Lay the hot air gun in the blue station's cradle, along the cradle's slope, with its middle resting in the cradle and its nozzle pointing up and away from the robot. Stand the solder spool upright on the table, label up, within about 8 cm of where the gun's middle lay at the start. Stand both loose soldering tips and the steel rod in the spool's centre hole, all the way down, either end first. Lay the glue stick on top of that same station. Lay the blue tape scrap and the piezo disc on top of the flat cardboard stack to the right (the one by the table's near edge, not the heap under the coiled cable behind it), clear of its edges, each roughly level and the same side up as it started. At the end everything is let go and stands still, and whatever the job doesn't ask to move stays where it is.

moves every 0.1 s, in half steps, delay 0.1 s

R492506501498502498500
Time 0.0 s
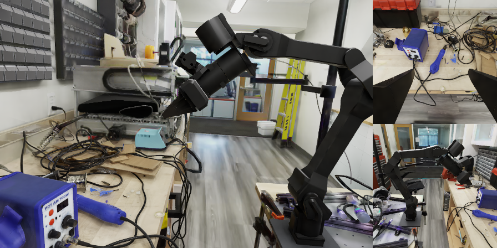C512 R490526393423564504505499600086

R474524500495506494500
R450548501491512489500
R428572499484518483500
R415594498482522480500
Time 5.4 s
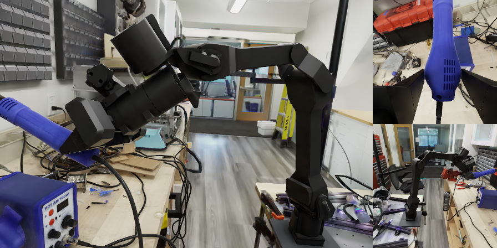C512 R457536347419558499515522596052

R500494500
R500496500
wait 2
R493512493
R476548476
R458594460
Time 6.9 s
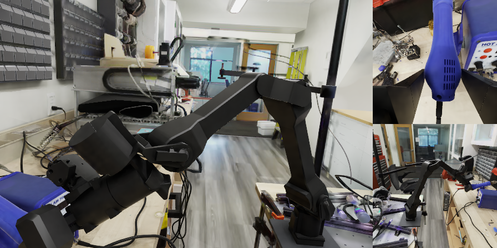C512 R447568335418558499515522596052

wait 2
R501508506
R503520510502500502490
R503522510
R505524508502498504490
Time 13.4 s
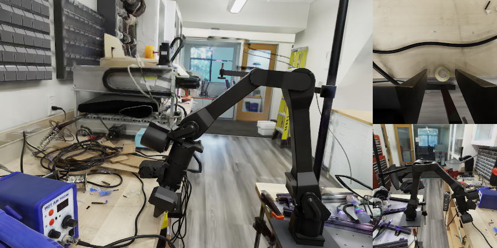C512 R487594401468595503507499600043

R500510498
R502504500
hold
hold
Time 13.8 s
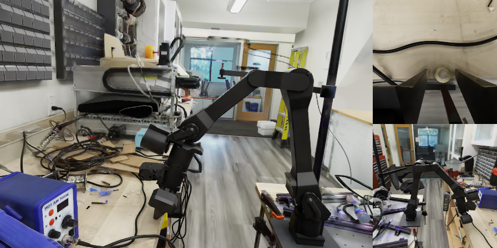C512 R487595401468595503507499600043

hold
R500506498
R500508500
R500506500
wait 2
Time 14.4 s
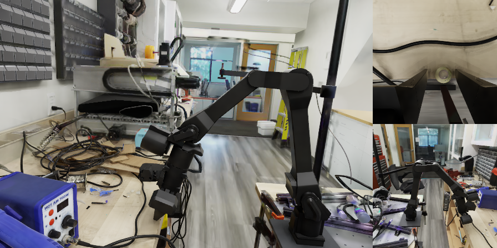C512 R487596401468595503507499600043

hold
R502502502500500500460
R502504502500500500460
R502474500500500498470
R502440500500500498479
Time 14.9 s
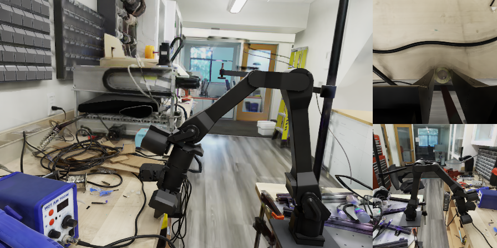C512 R487595400468595502507500600021

R493410515502504502479
R489400531504508502479
R492438525504506502490
R497476510
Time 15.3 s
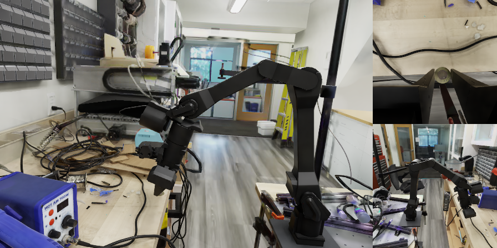C512 R486580404469595505510498599021

hold
hold
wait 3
R497498506
R482496526502504500490
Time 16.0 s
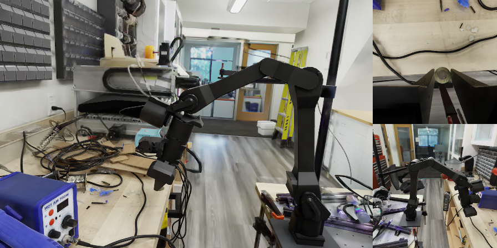C512 R485578405468595506510497599021

R465490551504508500490
R455488580504512500490
R451488605506514499490
R451490623508516499490
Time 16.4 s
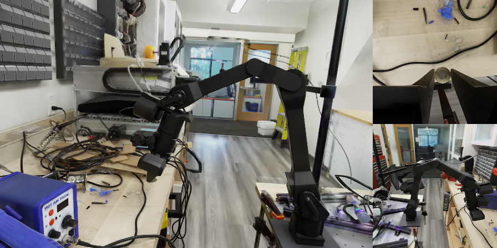C512 R477577419469595510518495598021

R456494635508518499490
R469500641508518499490
R481504640508518497490
R491508627508516497490
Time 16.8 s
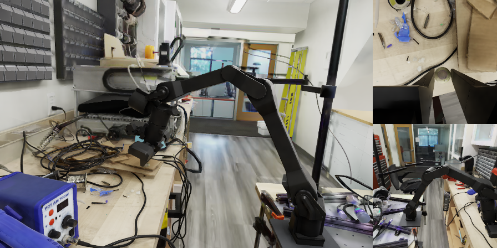C512 R471577443471594518528490595021

R500508610506514497490
R506510584504510498490
R505506552502506500490
R502504520
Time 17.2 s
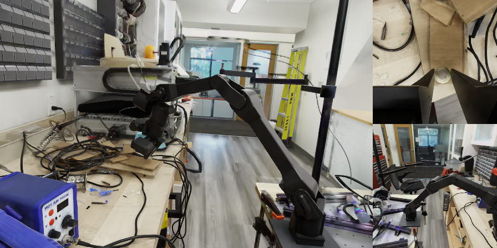C512 R471579463475594524536486592021

hold
hold
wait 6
R502508502
R501512506
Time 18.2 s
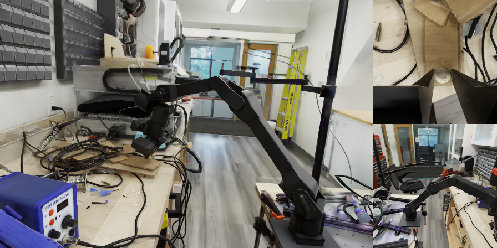C512 R471579465475594524536486592021

R503520508
R505520508
R502518504
R500516500
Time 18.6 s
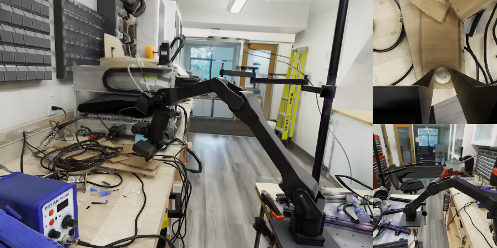C512 R472583466475594524537486592021

R500516500
R500516500
R500510500500500500518
R502504500500500500518
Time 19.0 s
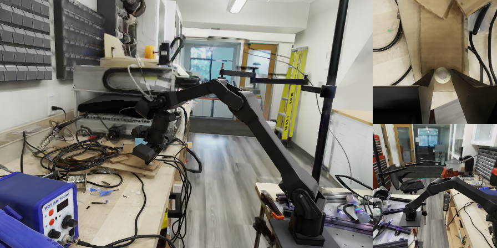C512 R471586466475594524536486592022

R502502500500500498517
hold
hold
hold
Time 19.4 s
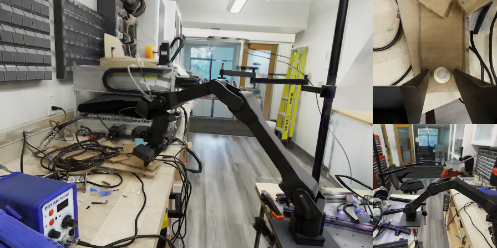C512 R471586466475594524536486592039

R500480500
R500458498
R491430487501500506510
R482412476499502512510
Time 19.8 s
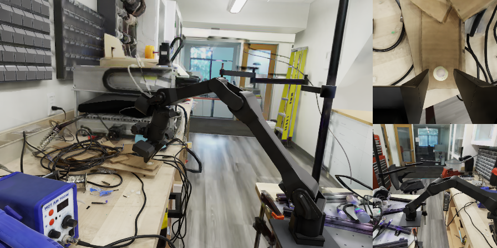C512 R471579465475594524536486592043

R484444481499500508506
R495480494
R502504500
hold
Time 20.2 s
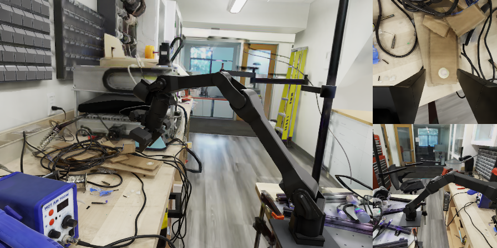C512 R469571462471593523537488592049

hold
hold
R491504493
R463516469503502506500
R432532436503502514500
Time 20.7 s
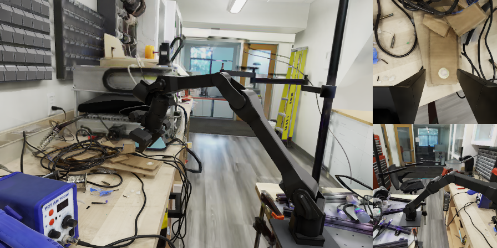C512 R467572462471593524537488592049

R411546404500502518500
R403548382498502522500
R410550372498502522500
R426544374496502522500
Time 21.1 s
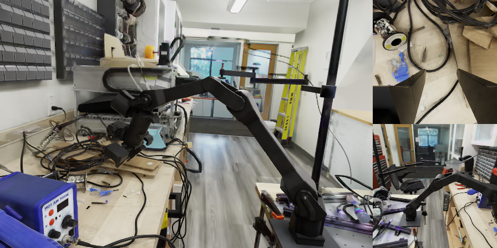C512 R448582438458587525540493591049

R448536394496502518500
R472522432497502510500
R488506475
R498500496
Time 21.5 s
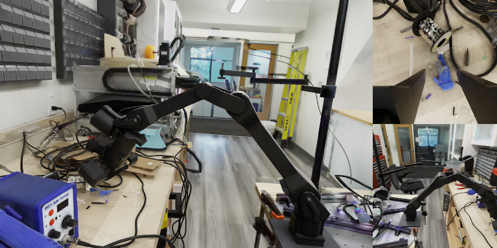C512 R441587423451584524541498591049

hold
hold
hold
hold
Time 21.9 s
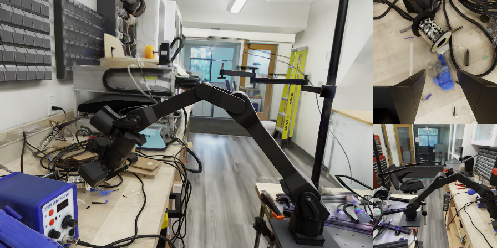C512 R441587424451584524541498591049

R500508500
R502518500
R502524502
R502526502
R500522500
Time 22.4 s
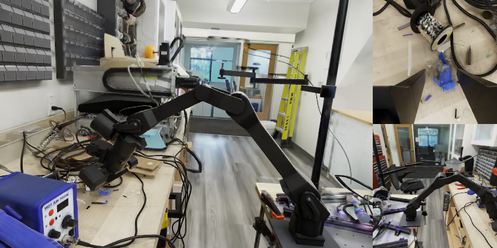C512 R441590424451584524541498591049

R502522500
R502520500
R502520500
R500512502500500500460
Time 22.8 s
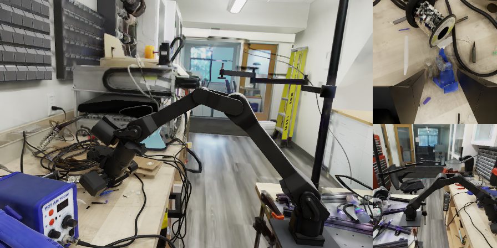C512 R442594424451584524542498591049

R500506502500498500460
R502504502500500500464
R500502500498500500470
R502504498498500498470
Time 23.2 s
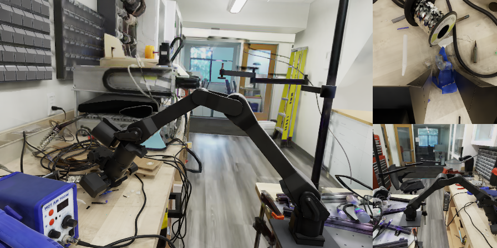C512 R441595424450583524541498591030

R500498500500500500470
R507502491
R512502483
R514502481
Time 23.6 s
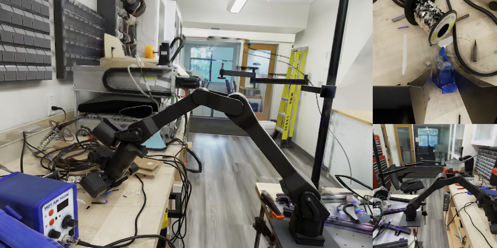C512 R443595423450583524541498591030

R514502479
R511478489
R503450494
R505420514502500500490
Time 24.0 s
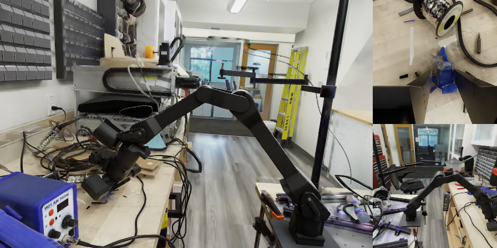C512 R445591420451584524541498591030

R509404531504500500490
R506438524
R501476510
hold
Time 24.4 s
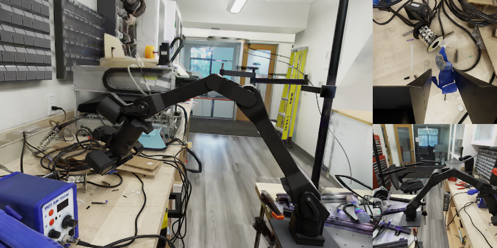C512 R445579424451583526541496591030

hold
hold
R502498526502500500490
R517496595506502497490
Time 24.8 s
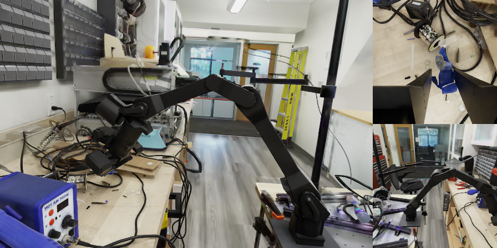C512 R445579425451583526541496591030

R538494673512504497490
R562494713516504495490
R572492698516502495490
R558494635510502497490
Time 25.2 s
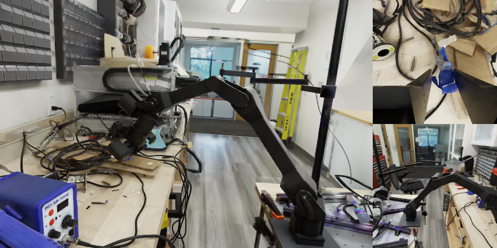C512 R454578458454582533543488589030

R527498554
R503500508
R496500496
hold
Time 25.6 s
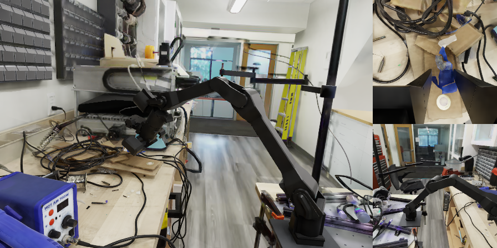C512 R459578469455582535543486589030

hold
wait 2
R500508500500496500490
R500518498500494498490
R500524496500492498490
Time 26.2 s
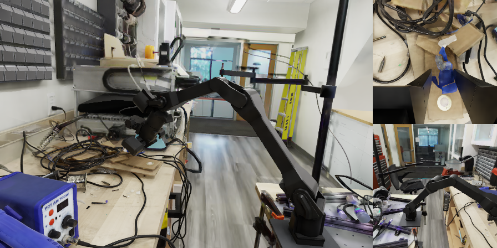C512 R459579469454582534542486590030

R502524498500492498490
R500518498
R502518500
R502520500
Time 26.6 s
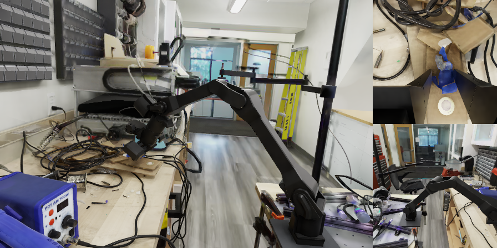C512 R459583469453582532538486591030

R500518498
R500512500500500500524
R500506500500500500524
R502504500500500498522
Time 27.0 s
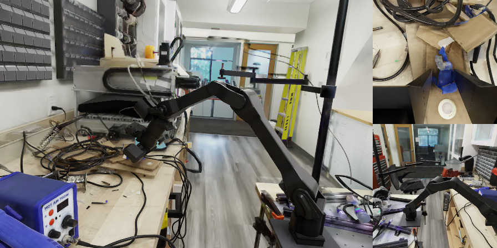C512 R459585469453582532538486591050

hold
hold
hold
hold
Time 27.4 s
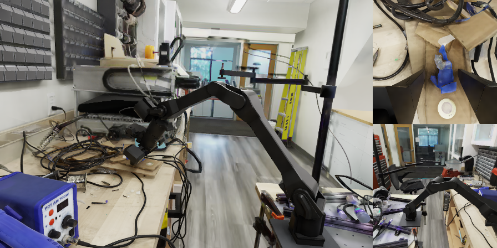C512 R459585468454582532538486591053

hold
R500470500
R500446500
R491418487498500504465
R484408473499500506465
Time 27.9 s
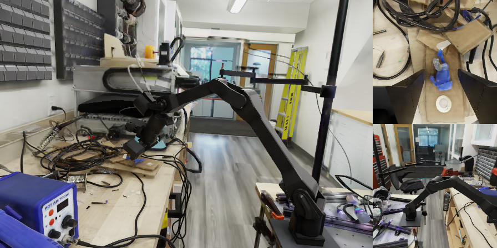C512 R459579468454583532538486591046

R488442479498498504479
R495480490
R502502500500500500506
hold
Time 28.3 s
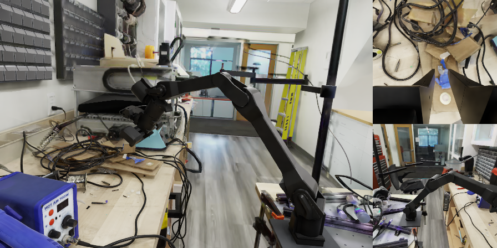C512 R457569465452582531538487592019

hold
hold
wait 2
R482506482
R439526429496500504500
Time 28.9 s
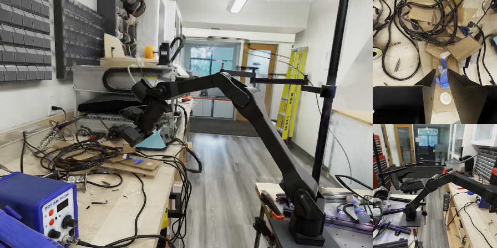C512 R456570465452582531537487592017

R393546357495498511500
R371560299491496515500
R385562275489496517500
R415554297491498515500
